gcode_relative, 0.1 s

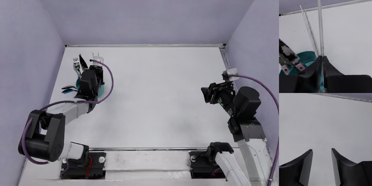R 265 -264 244, 93 26 -26, 27 -96 -1, 36. L 419 257 157, 97 2 -23, -2 -99 -15, 5. Camera -110 43 857, 50 -1 -87, -1 -100 0

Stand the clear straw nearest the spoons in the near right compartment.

T1 G91 G1 X0.0 Y0.0 Z0.0 A0.0 B0.0 C0.0 S36.0
T2 G91 G1 X0.0 Y-0.4 Z-0.3 A0.0 B0.0 C0.0 S0.0
